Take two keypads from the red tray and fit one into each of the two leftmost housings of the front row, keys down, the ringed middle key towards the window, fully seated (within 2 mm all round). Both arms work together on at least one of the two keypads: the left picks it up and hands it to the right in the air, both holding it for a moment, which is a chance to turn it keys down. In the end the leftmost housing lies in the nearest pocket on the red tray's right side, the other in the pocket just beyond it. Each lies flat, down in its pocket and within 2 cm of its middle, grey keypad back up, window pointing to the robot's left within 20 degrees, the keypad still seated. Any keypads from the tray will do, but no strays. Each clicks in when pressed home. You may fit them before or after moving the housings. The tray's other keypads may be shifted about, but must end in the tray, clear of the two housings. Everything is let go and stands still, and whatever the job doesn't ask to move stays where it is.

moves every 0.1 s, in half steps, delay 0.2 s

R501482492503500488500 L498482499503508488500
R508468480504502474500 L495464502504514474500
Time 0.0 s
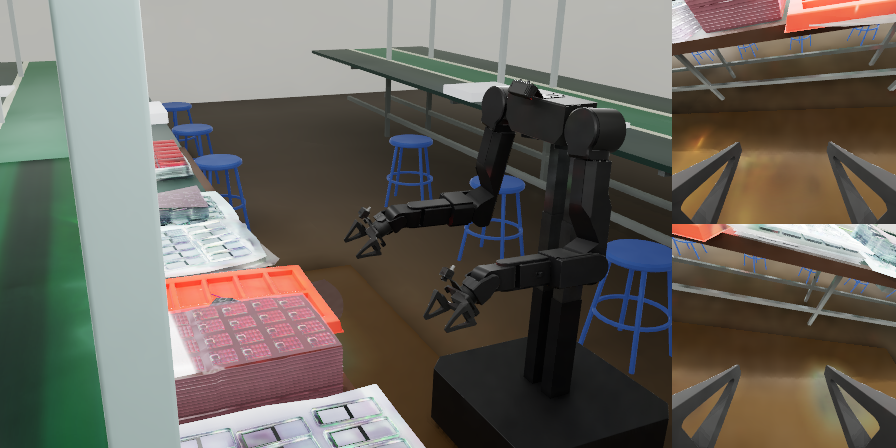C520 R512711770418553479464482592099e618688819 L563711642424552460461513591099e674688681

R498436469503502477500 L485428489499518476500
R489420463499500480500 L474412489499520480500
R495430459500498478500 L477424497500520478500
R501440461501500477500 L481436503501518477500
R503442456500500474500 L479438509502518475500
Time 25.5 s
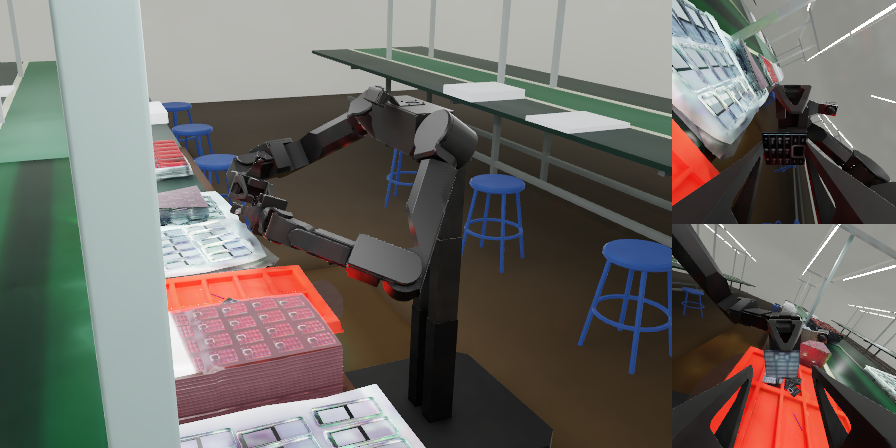C520 R450642688537501407414463465069e457636803 L450645683461501592534407516048e540659610

R510496487
R508496490498500499500
R508496490
R512498486
R515498485501500498500
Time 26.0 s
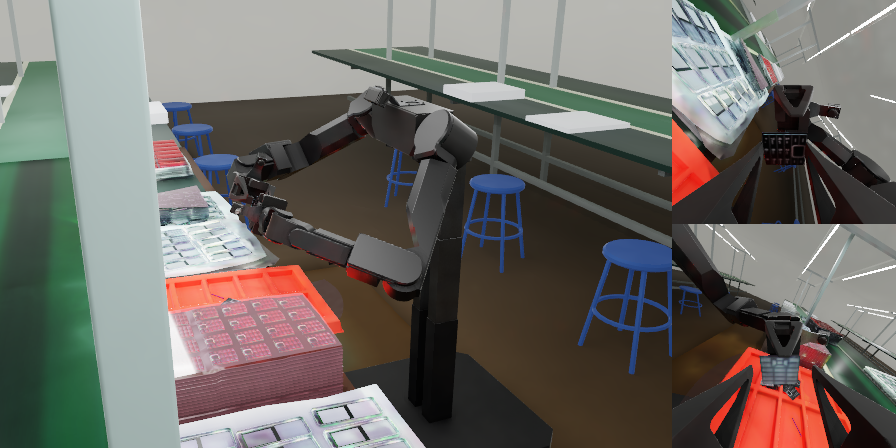C520 R450642685536501407414462466069e456637801 L450645683461501592534407516048e540659610

R512496487
R509496495
R505498498
R504500500
R504500500
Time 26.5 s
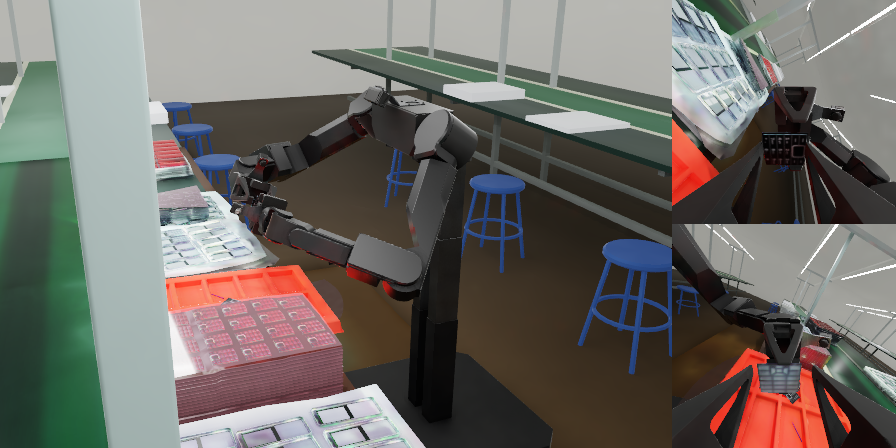C520 R452642683536501407414462467069e456638800 L450645683461501592534407516048e540659610

R504500500
R504498500
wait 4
R500498500500500500495
R500498500500500500495
R500498500500500500492
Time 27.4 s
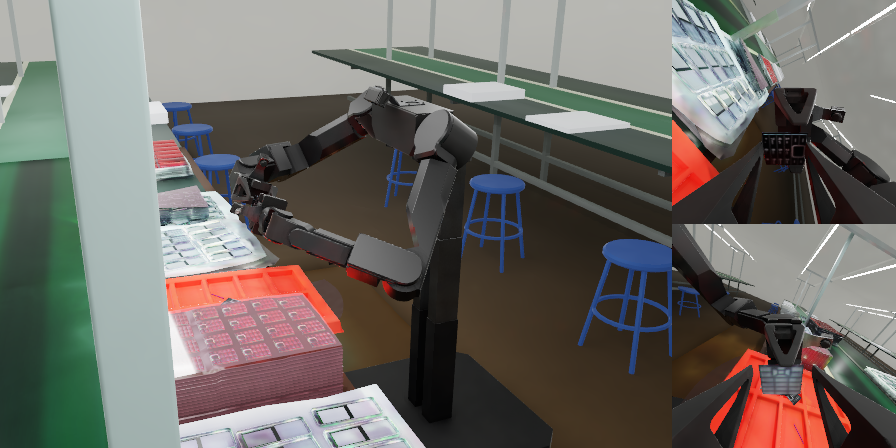C520 R452642683536501407414462466067e456638800 L450645683461501592534407516048e540659610

R500498500500500500492
R500498500500500500492
R500498500500500500492
R500498500500500500492
R500498500500500500492
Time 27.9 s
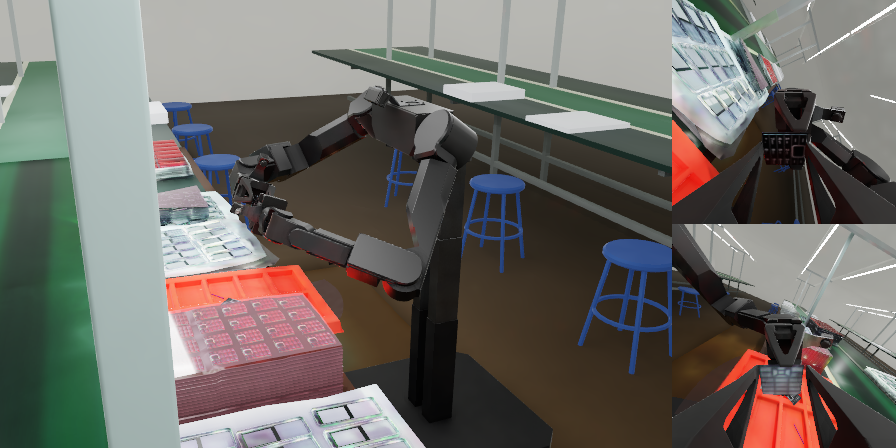C520 R452642683536501407414462466051e456638800 L450645683461501592534407516048e540659610

R497498501500502500492
R497498501500502500492
R497500501500500500495
R497500501500500500506
hold
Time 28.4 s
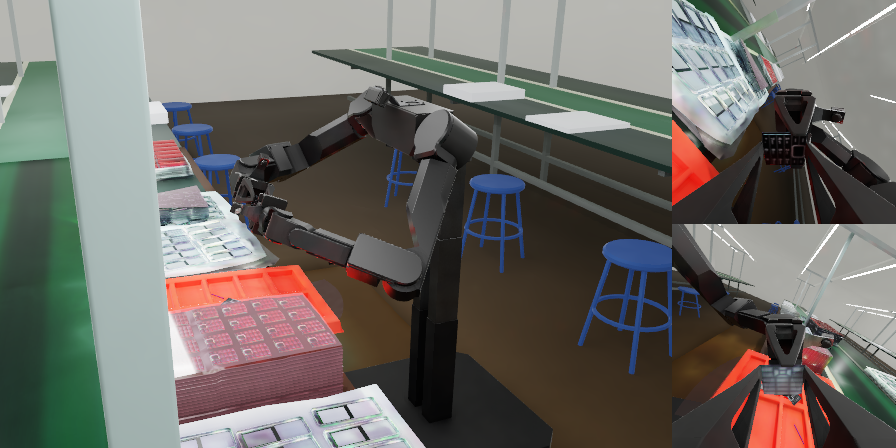C520 R453642682536501407414462466047e456638800 L450645682461501592535408516048e540659610

hold
hold
hold
L500500500500500500515
L500500500500500500515
L500500500500500500511
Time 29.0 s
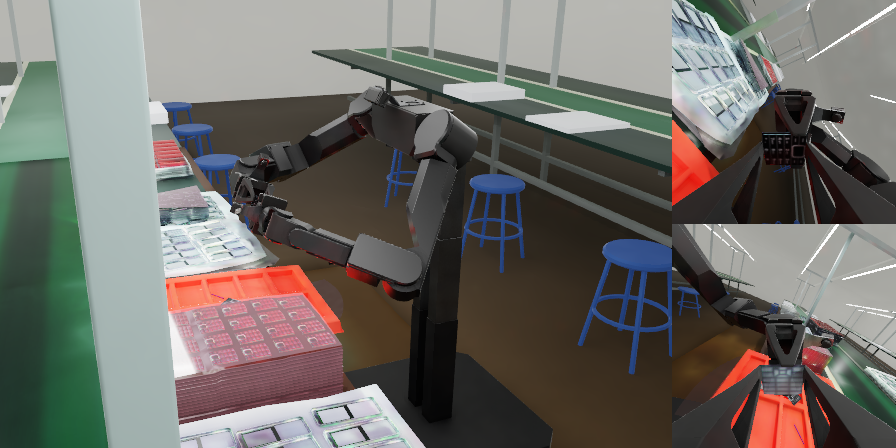C520 R453642682536501407414462466047e456638800 L450645682461501592535408516049e540659610

hold
hold
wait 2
R488502525503504499500 L507500483
R474504552506510496500 L514498465
R463516558515522491500 L515506441493500497500
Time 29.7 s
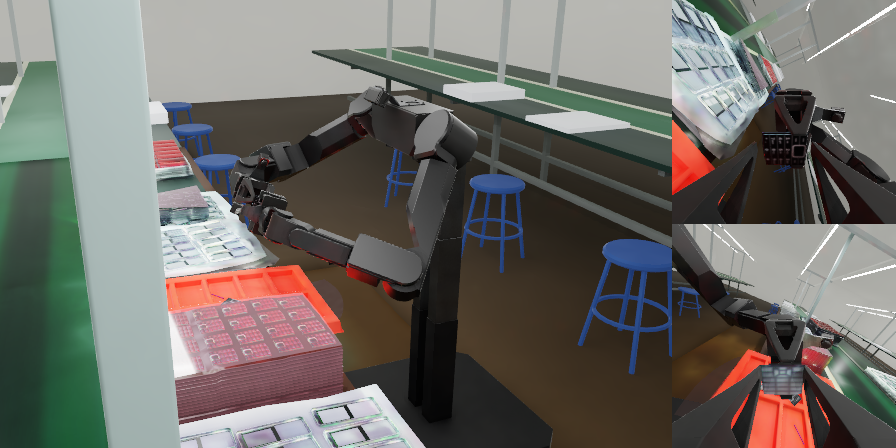C520 R453642683536500407414463466047e457638801 L450645683461501592535408516062e540659610

R459522552522530489500 L514510419483498495500e535484473
R475518535521528487500 L504510422476498495500e521480476
R482518527521526487500 L493506437476498496500
R482520527522526488500 L491516447471500492500
R482520527522528488500 L484510444470500494500
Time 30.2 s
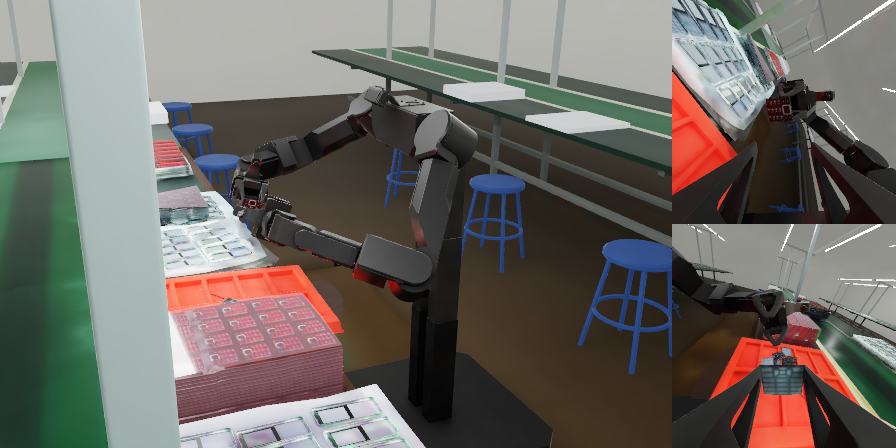C520 R444647692517512402405476481047e461635811 L454647673465511593534409524062e544657606

R484522528521528487500 L484510450470500494500
R487524527521526487500 L482516454471500492500
R485524526523526486500 L483516456471500492500
R486520524521526487500 L482512454471498492500
R486518524521526487500e513502512 L485512453471500492500
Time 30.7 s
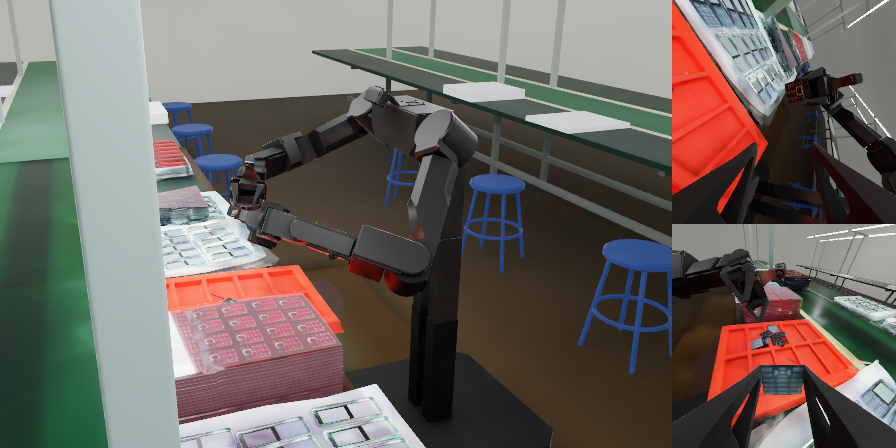C520 R437653698493530405401491505047e464634817 L453652665470535589530415544062e542649602

R488522525521526485500 L485512453470500494500
R482514523519528486500 L483512452470498494500
R481508520520528489500 L485512453471500492500
R481510520520526489500 L485510453471500492500e480438479
R482510517518526488500 L483510452471498492500e480434479
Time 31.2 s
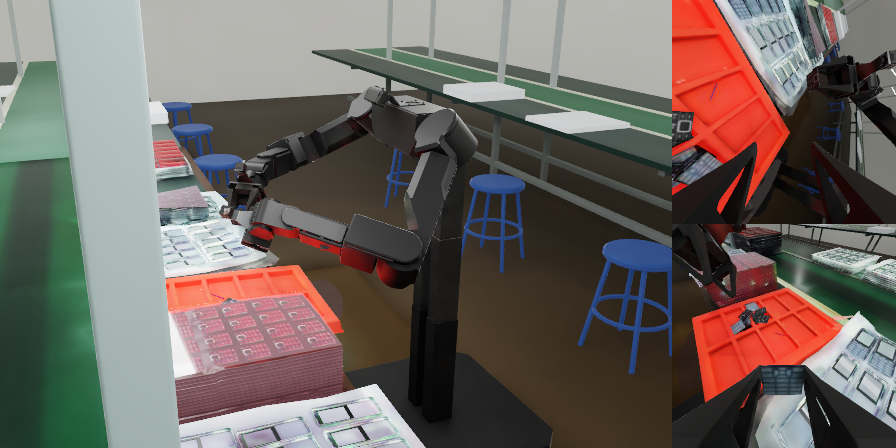C520 R430661706472553420406501533047e466635818 L450658659477560577528428564062e536640598

R481510516518526488500 L485510446469498492500
R485508509516524487500 L484512448471498492500
R482504506518526488500 L485512453473498493500
R478502506517526490500 L485508457472500495500e477438488
R477500504516524492500 L484506459472500495500e474430489
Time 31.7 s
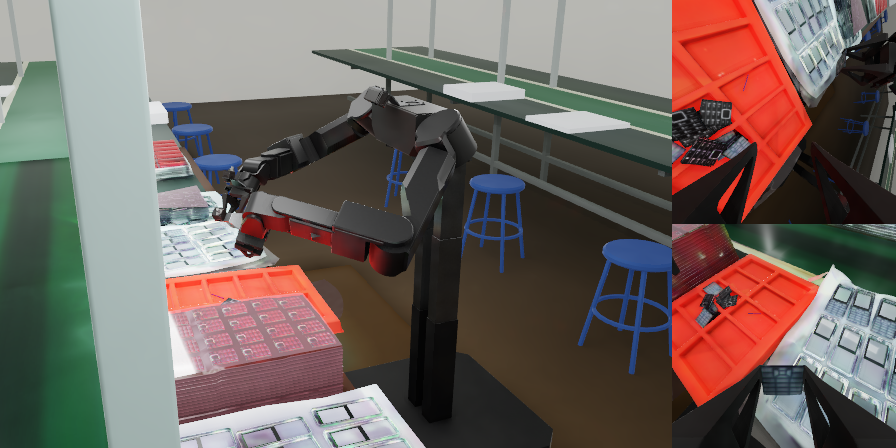C520 R425668713463570439417505556047e465636816 L448662652482576562526443578062e531631596

R475506509519526490500 L485504453468500493500
R472506510520526489500 L485508446471498492500
R469508511520528489500 L487512453473498491500
R467508512519528490500e474494457 L484510461472500495500e472442504
R469510513520528489500 L482504469474502496500e467436508
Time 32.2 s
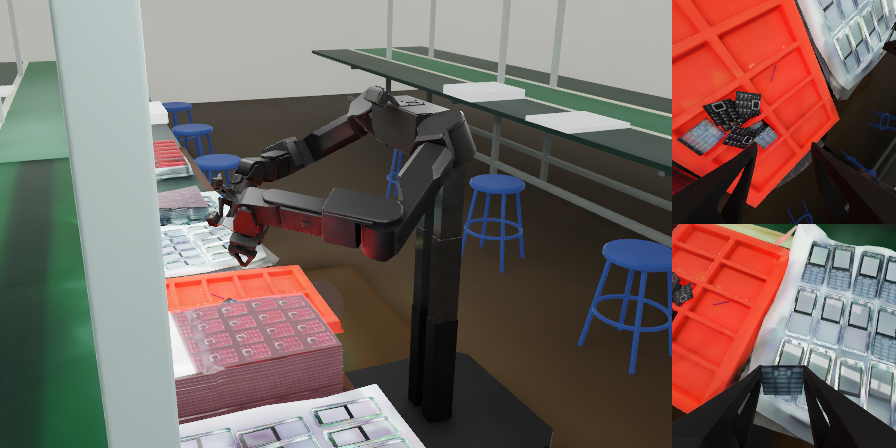C520 R421673718460584463434502575047e460637809 L447666644489590542525462589062e526621596

R467512512520528489500 L483500463470502494500
R464510513522528489500 L482504460470500494500
R478518512522530489500e463462453 L486510466473502493500
R487524510519526490500e466460456 L483504467476500495500e467448517
R494514504513514495500 L485496472484498498500e473442513
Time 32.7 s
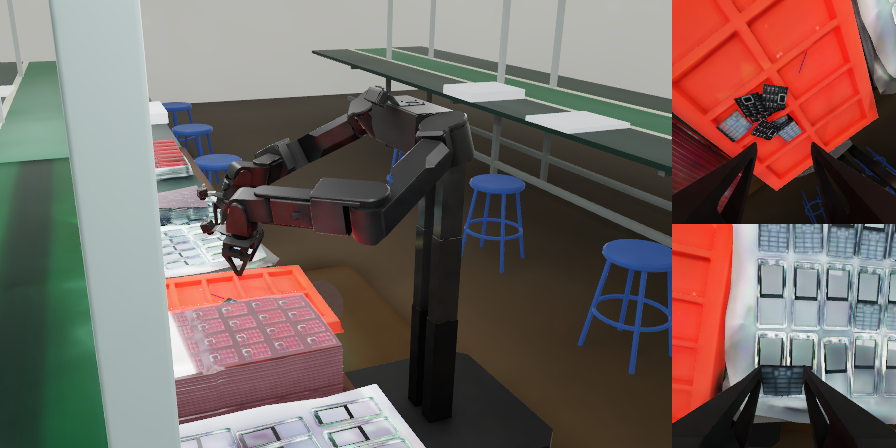C520 R416679723465593490456494590047e455635800 L444671638495598519527483595062e519612598

R501508498505506498500 L486488471486498498500
R507504494e488476487 L488492476489498500500
R512506492e486472488 L491498479490498498500
R507496494 L490494483492498499500e485460511
R503490493 L488490482491498501500e482454512
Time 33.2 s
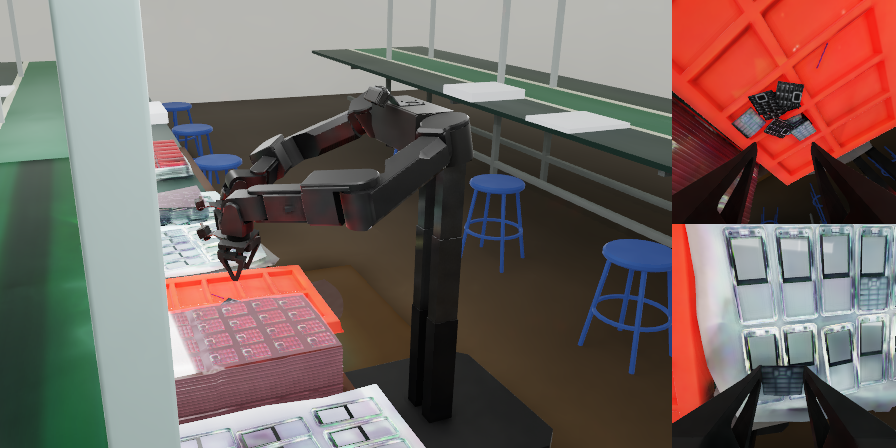C520 R417686725471596500465489593047e451631794 L443673634499600507529493596062e514605601

R503492493498502504500 L488484478488498502500
R507496494e489476489 L487488479490498503500
R510498491e487472488 L492494484494498500500
R503486493503496503500 L490490487e490472509
R492480493 L490486487e493472506
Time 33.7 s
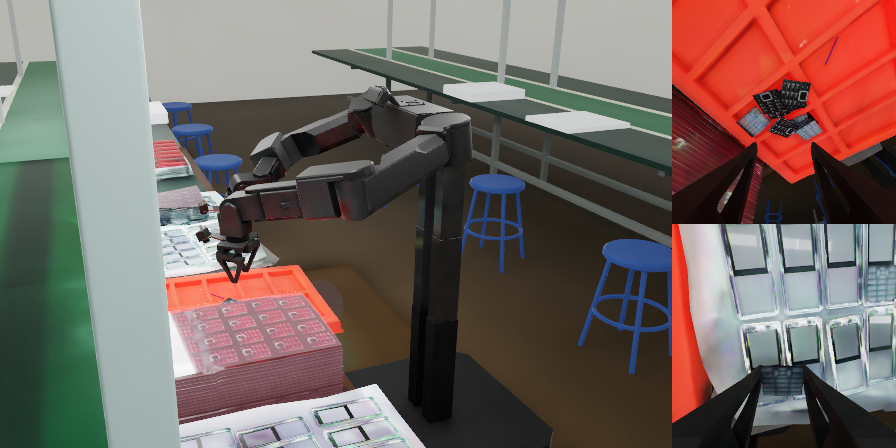C520 R421689725471596502466488593047e450629793 L443674633501600501530499596062e511601603

R492482493 L490482483495498502500
R494486493 L489484485497496503500
R495484491 L490484487
R494484493 L492486493
R495486491 L495490496
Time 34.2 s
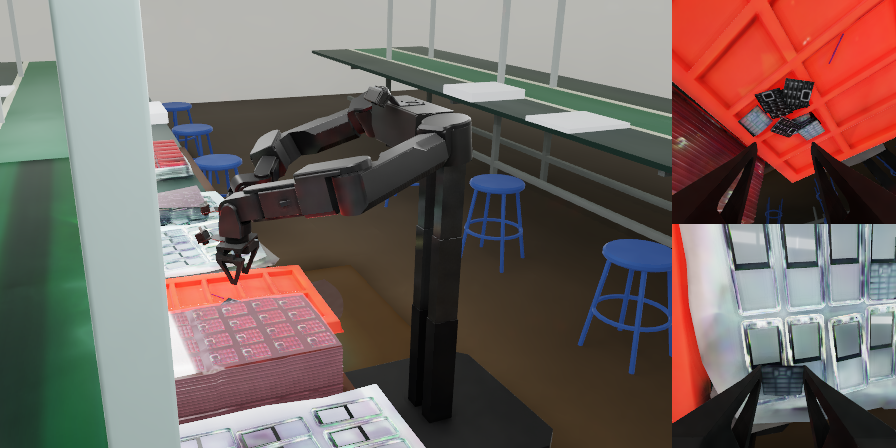C520 R420688725470595502466488593047e449627792 L443674632501600500529499596062e510599604

R498492495 L499496497
R500496496
hold
hold
hold
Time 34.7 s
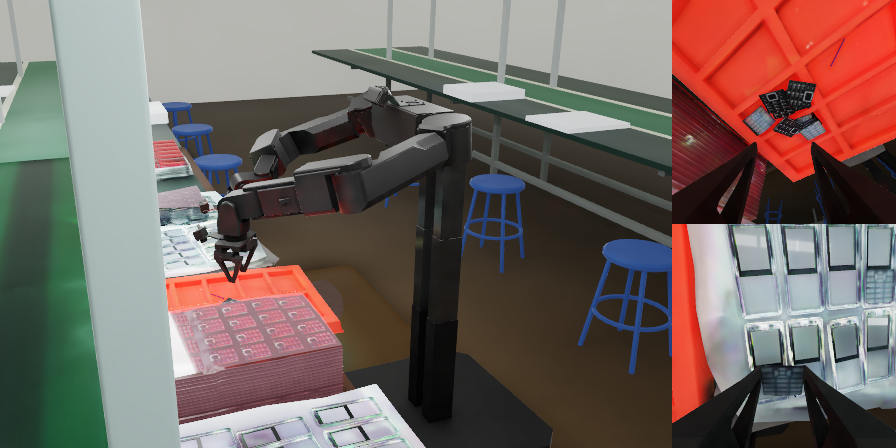C520 R420687724469595501466488593047e448627792 L442673631500600500528500596062e510598604

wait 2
R512510498499500502500
R520520498498500504500
R527524498
R532532500
R529530503503500499500
R522524500
R524524499
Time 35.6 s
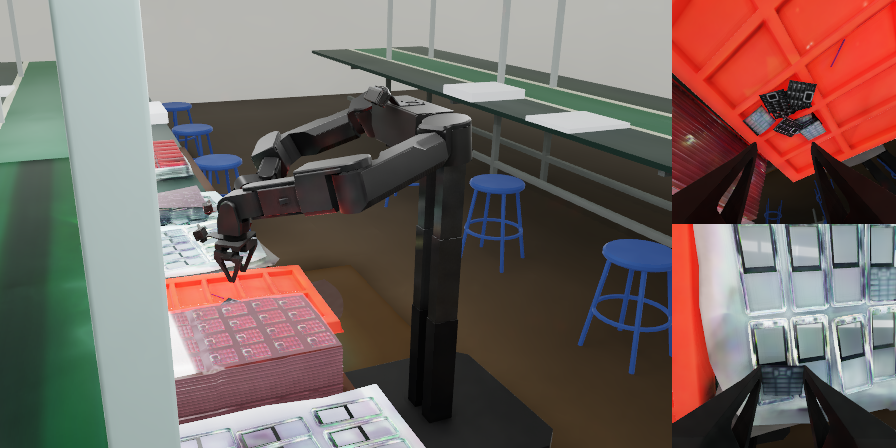C520 R421688723465594500467487594047e449628791 L442673631500600500528500596062e510598604

R520520499e500504496
R522518498e500502496
R523514496
R518506494
R515504500
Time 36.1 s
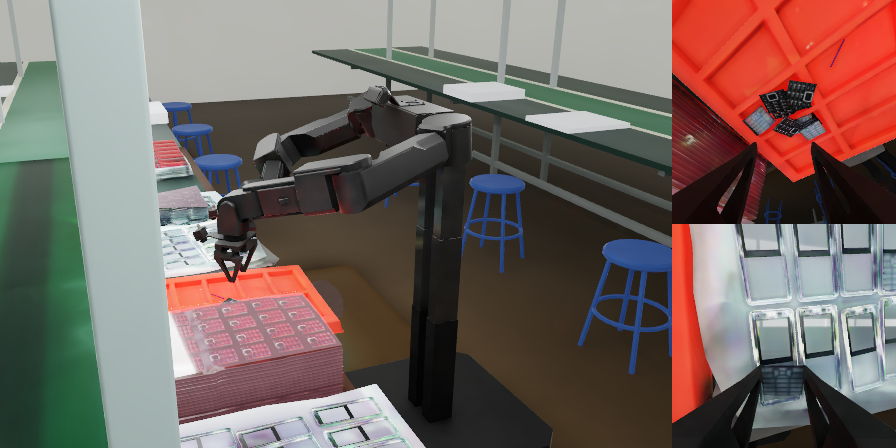C520 R425691722465594501467486593047e449630789 L442673631500600500528500596062e510598604

R516506504
R515506506
R512506507
R508506507
R505506509
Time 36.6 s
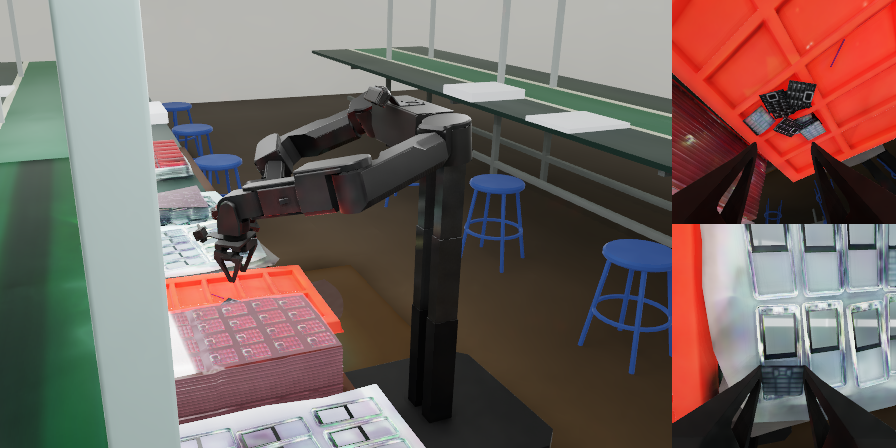C520 R427691721465594500466487593047e449630788 L442673631500600500528500596062e510598604

R505506509
R505506509
R503506508
R504506506
R505506504
R503504503
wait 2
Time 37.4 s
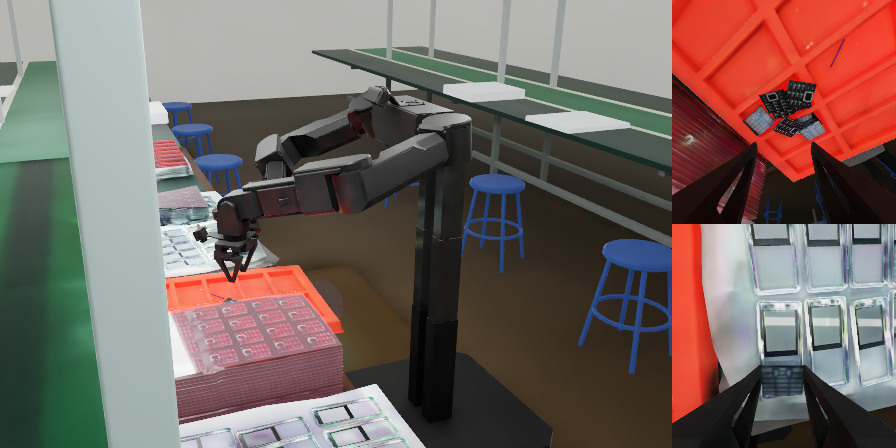C520 R428692721466594501466487593047e449631789 L442673631500600500528500596062e510598604

hold
R499498502500500500514
R499498502500500500509
R499498502500500500505
hold
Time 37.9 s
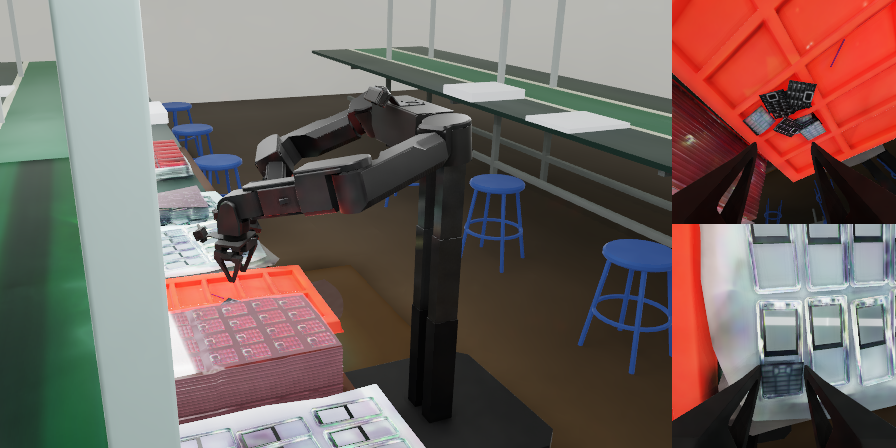C520 R428692721466594501466487593053e449631789 L442673631500600500528500596062e510598604

hold
hold
R501492503499500487500
R504488502500498474500
R494484504499502471495
R483482504498504473495
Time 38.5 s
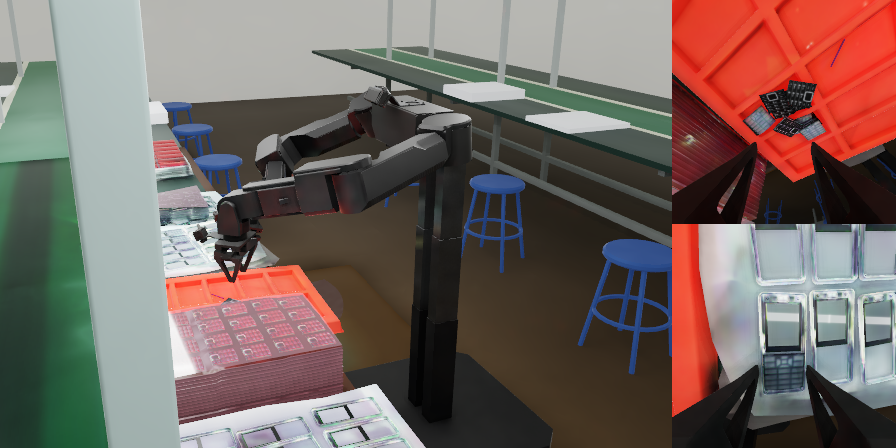C520 R431693721473596500463489592055e449630789 L442673631500600500528500596062e510598604

R480482502497504475492
R480486502499504476492e487460499
R480494502499504487492e487464495
R471494503502504505492
R487506505501504503492
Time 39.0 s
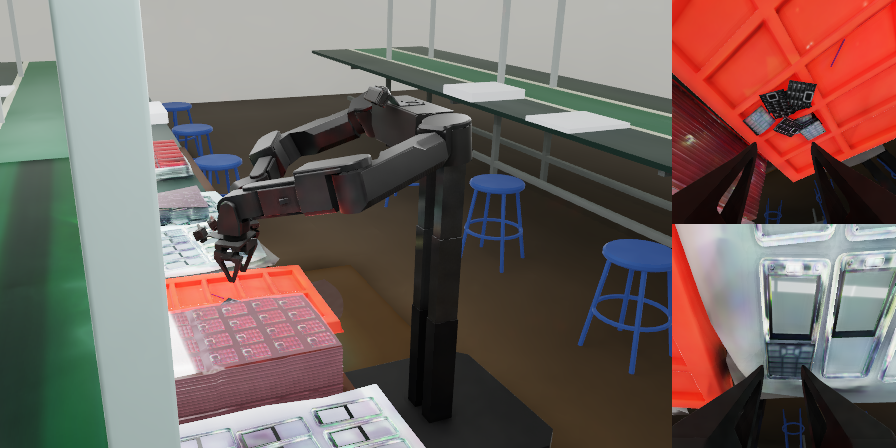C520 R434694722501600499461502592042e449628791 L442673631500600500528500596062e510598604

R497512503502502501495
R499516502e498494495
R506522502e498496495
R505514504
R505512504
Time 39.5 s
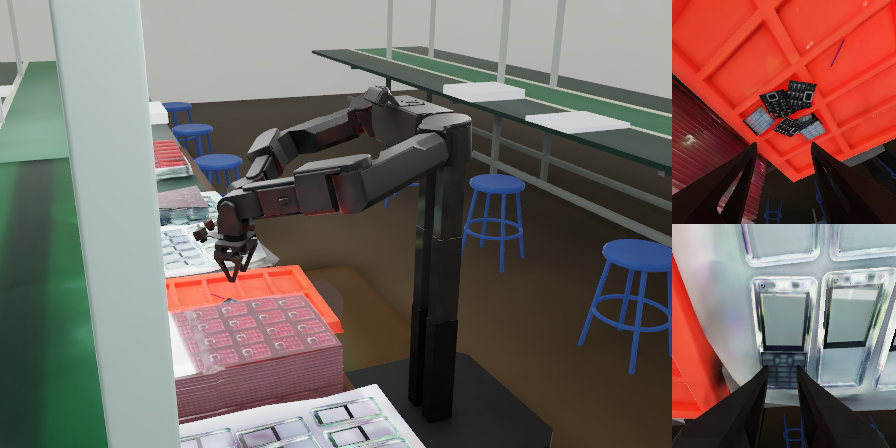C520 R431695722498600498463501593033e448626791 L442673631500600500528500596062e510598604

R505512504
R505510504
R507504499
R507498494
R509498489
R509498484
R511498479
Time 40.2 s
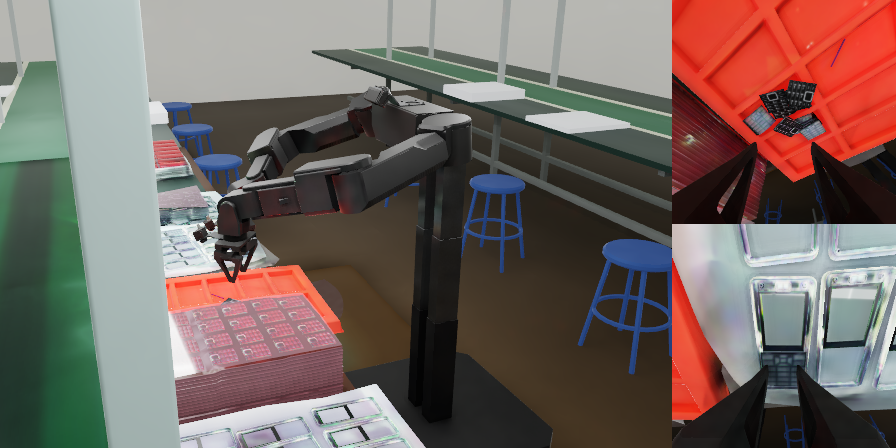C520 R431695722498600499463500593033e448625791 L442673631500600500528500596062e510598604

R511498472
R512498470
R513498469499494497500
R510492476499494497500e489482478
R509486484e491476485
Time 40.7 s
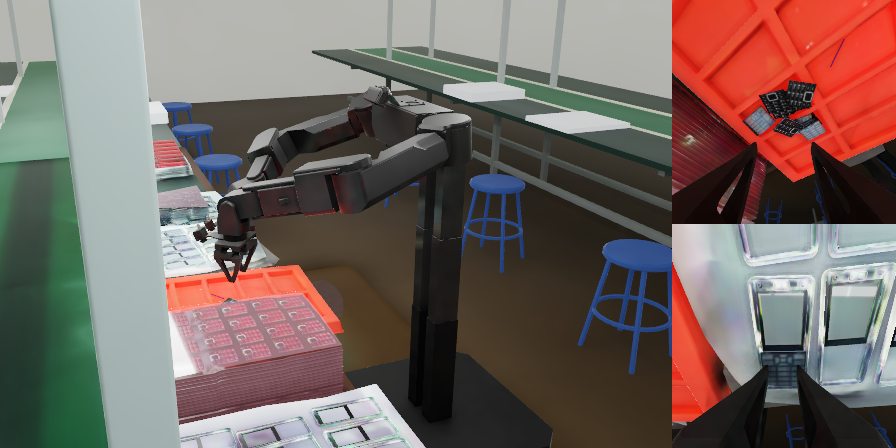C520 R431695722498600500465499594033e447625789 L441673631500600500528500596062e510598604

R503476503
R497462514
R489460517498498504540
R482462518498500504540
R488482502499500502528
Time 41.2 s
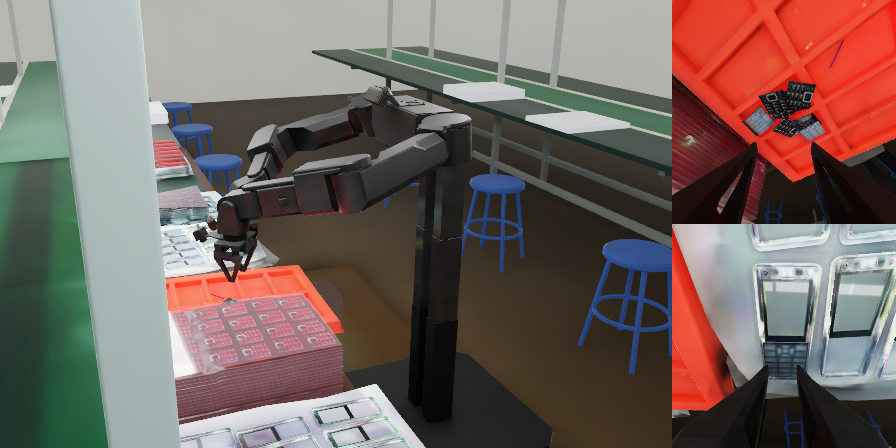C520 R433693723500600500463500593039e447622790 L441673631500600500528500596062e510598604

R491492490499500502508
R491496485
R491500485
R490504483e493490480
R493504480e491490479
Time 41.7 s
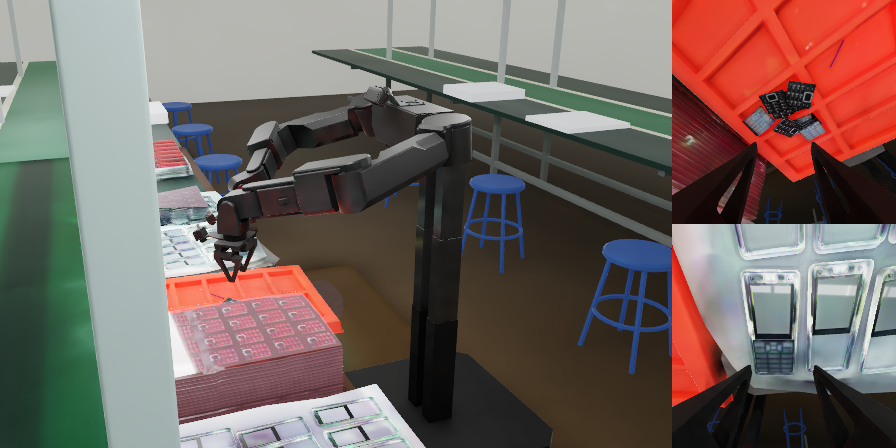C520 R432691725500600500463500593073e447620792 L441673631500600500528500596062e510598604

R493496484
R490486483
R489486485
R489486485
R489486485
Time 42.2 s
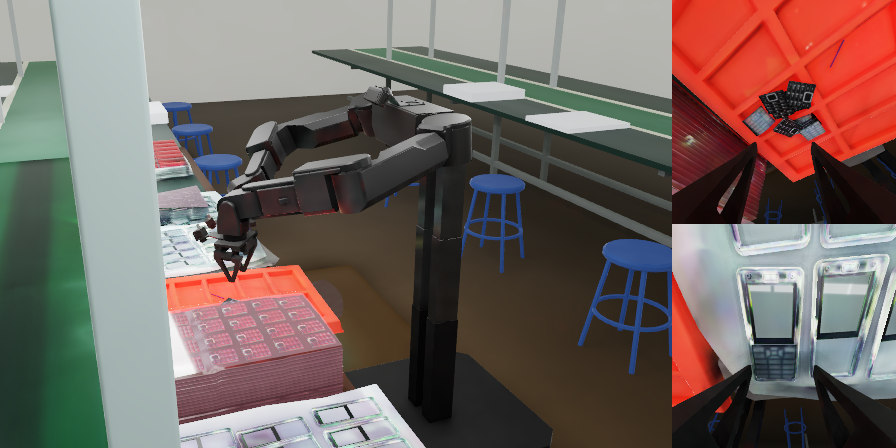C520 R432694724501600501464500593073e446620791 L441673631500600500528500596062e510598604

R494488489
R498494495
hold
hold
R498504495
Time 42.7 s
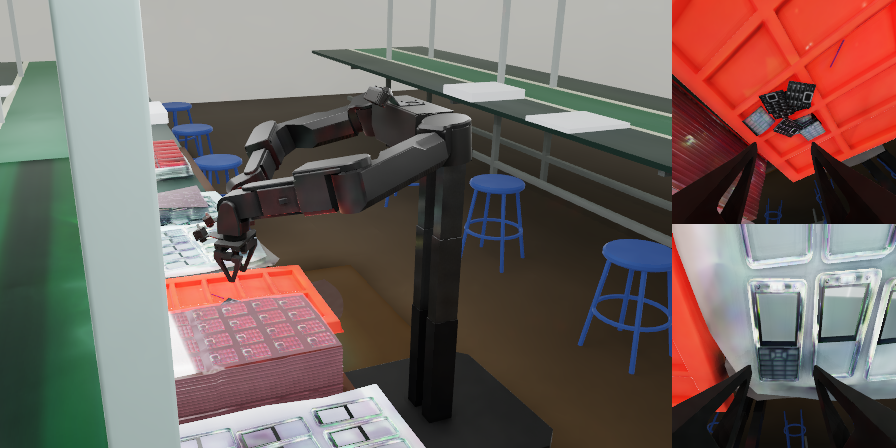C520 R431692723499600500463500593073e446619789 L441673631500600500528500596062e510598604

R496510490
R496514488
R499518491
R499522497
R500524500
R506522502
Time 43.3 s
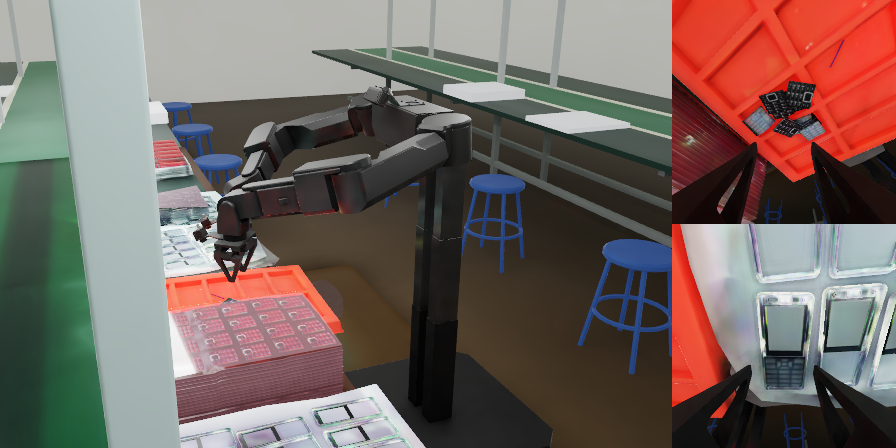C520 R429693720498600499463500593073e445620787 L441673631500600500528500596062e510598604

R509518504
R509512504501500498495
R511510505501500498495
R511510505501500498492
R512510503501500498492
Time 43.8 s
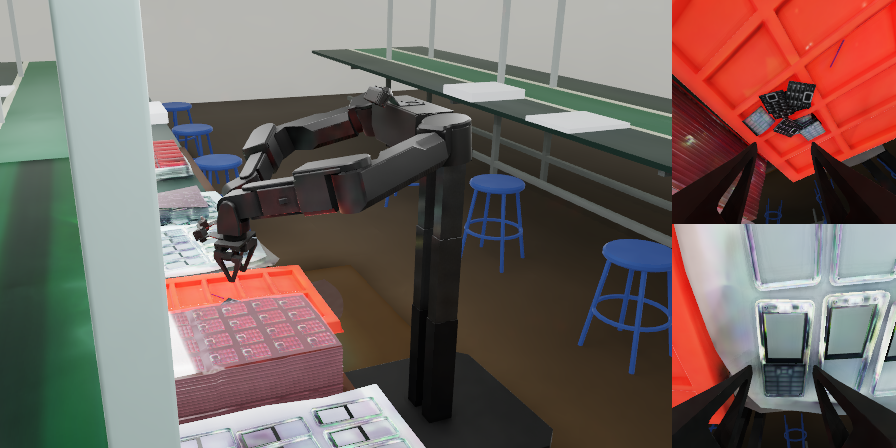C520 R427694719498600499463500593069e445621786 L441673631500600500528500596062e510598604

R509508504501502498492
R506502502501500498492
R504496502501500498492
R502492501500500500492
R502486501500500500492
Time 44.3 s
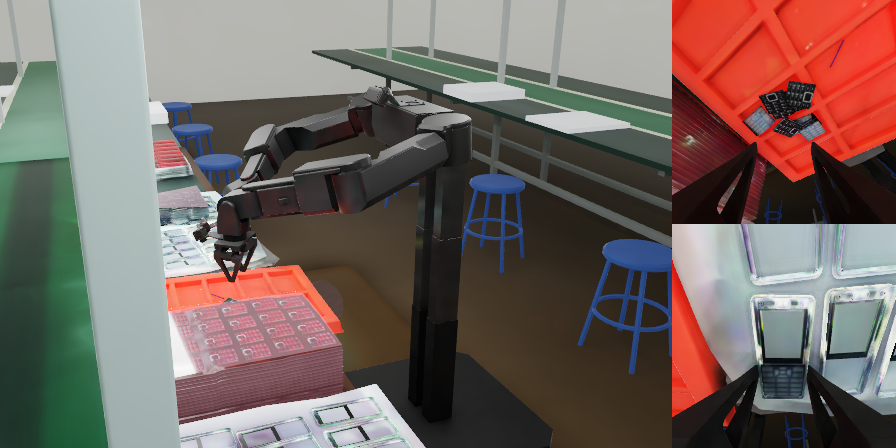C520 R428696720498600500464500593055e446621786 L441673631500600500528500596062e510598604

R500480500500500500495
R496472500499500502495
R494464500499500502506
R490454498
R487450499
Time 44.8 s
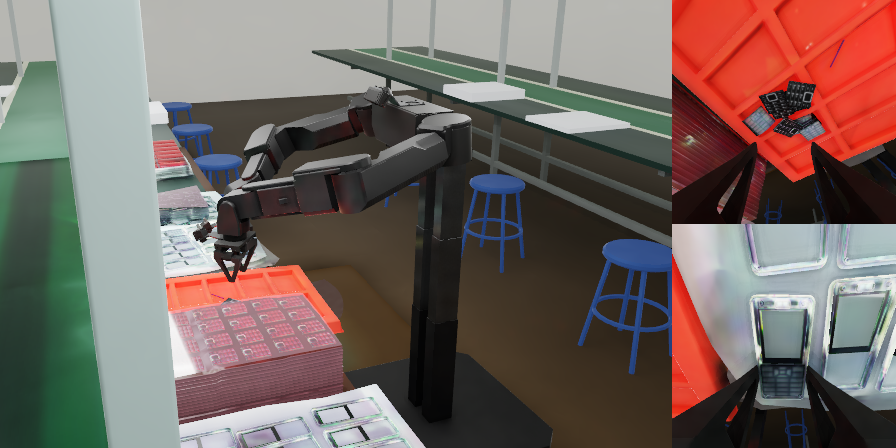C520 R430695720500600500463500593053e445621786 L441673631500600500528500596062e510598604

R488464502
R489478506
R490486509
R490486509
R490486509
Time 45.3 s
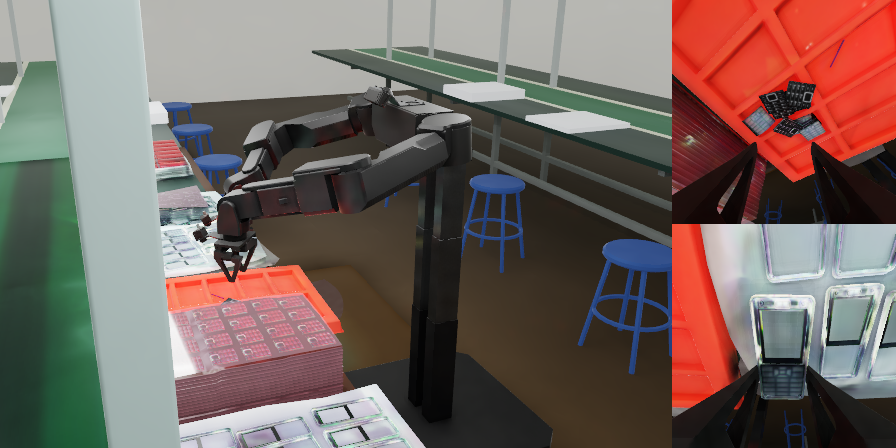C520 R430690718500600500462500593053e445618786 L441673631500600500528500596062e510598604

R490486509
R491488507
R495492502
R500496500
hold
hold
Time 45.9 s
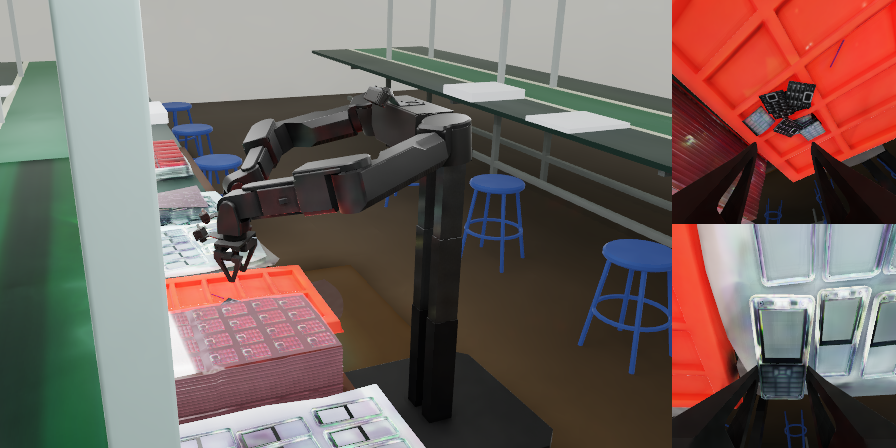C520 R429688719499600500463500593053e445616787 L441673631500600500528500596062e510598604

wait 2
R504476495500494500500
R511452489500486500500
R517452474497474503500
R525470465497464503500
R539496468500460500500
R536500465499460502500e491476470
R537498457499458502500e490474461
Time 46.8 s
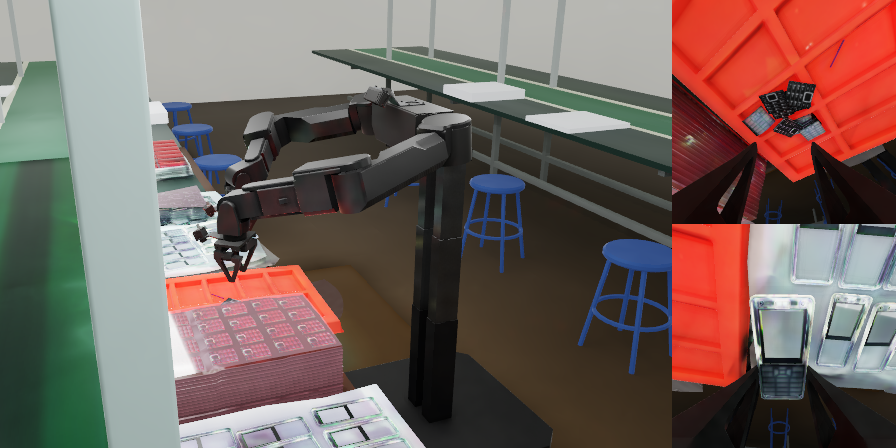C520 R433681716499600499447501585053e444611786 L441673631500600500528500596062e510598604

R537494452499458502500
R539500453499458502500
R539504458500458500500
R538500455499458502500
R536498454499460502500
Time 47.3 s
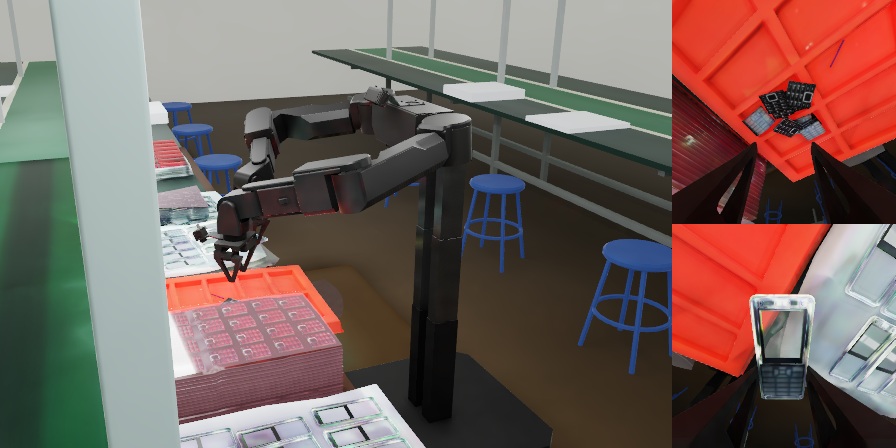C520 R441682708499600499421500562053e442607780 L441673631500600500528500596062e510598604

R538498455497458501500e494478452
R537500457497458501500e495478453
R534498460501460503500
R537500457499460502500
R538502455499460502500
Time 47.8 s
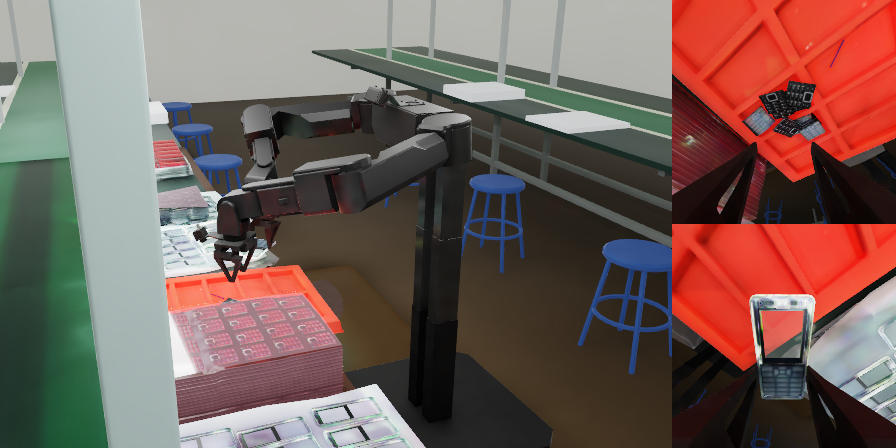C520 R449682700500600498405500531053e441603772 L441673631500600500528500596062e510598604

R533500457499460502500
R531500456499460502500
R529502456499462502500
R529508456499462502500
R526512457498464504500
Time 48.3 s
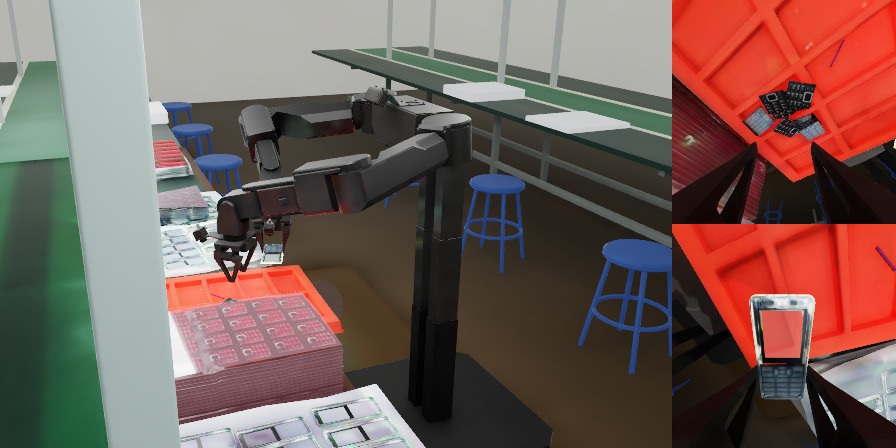C520 R458682692501600498400501496053e441602762 L441673631500600500528500596062e510598604

R517510470499478502500
R508516480499488502500
R502522486499492502500e503502477
R507526488500492500500e503506476
R512522487500494500500
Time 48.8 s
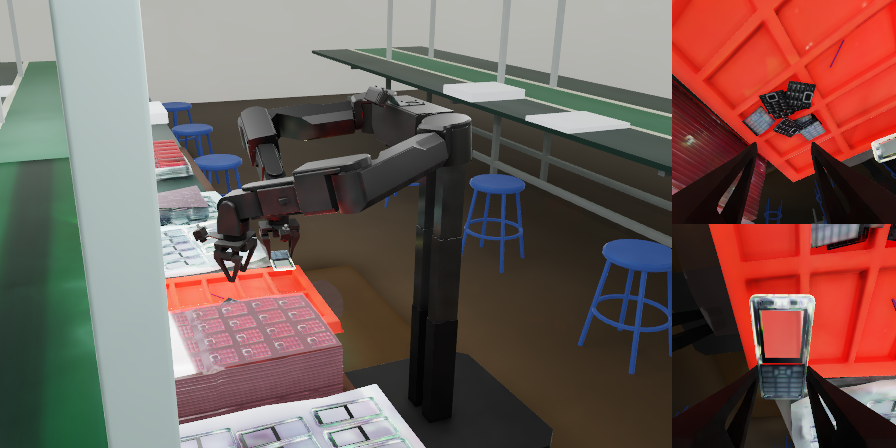C520 R463685686501600497403500475053e441602755 L441673631500600500528500596062e510598604

R508518486500496500500
R509520489500494500500
R511524489500494500500
R515526491501494498500
R516524492
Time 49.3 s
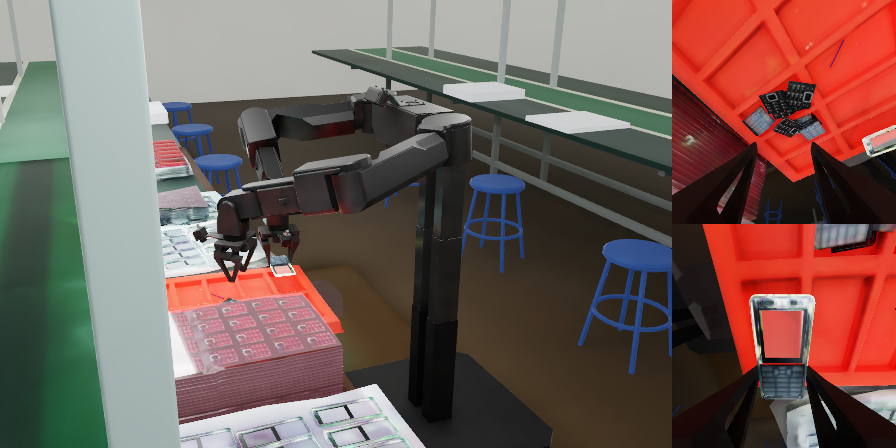C520 R462688684499600497404498472053e442602752 L441673631500600500528500596062e510598604

R515516491
R512512492
R511510494
R514510493
R513510495
R511508494
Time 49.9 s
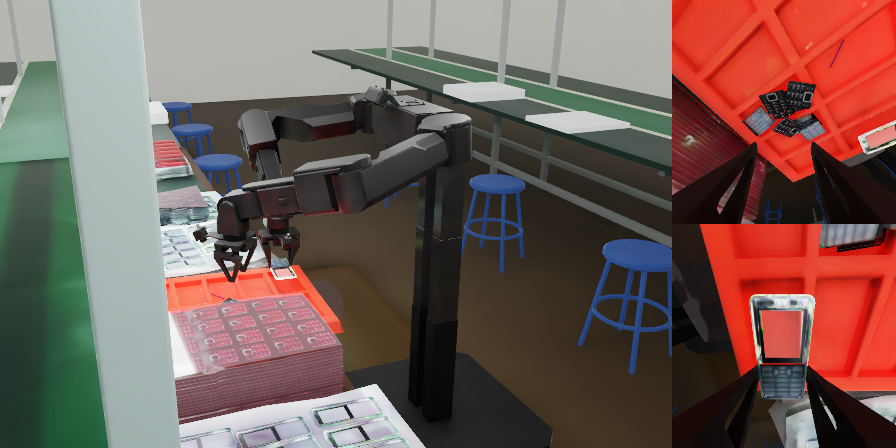C520 R463690684499600497404499470053e442604751 L441673631500600500528500596062e510598604

R505504498
hold
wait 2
R503514499
R504524500
R508530501
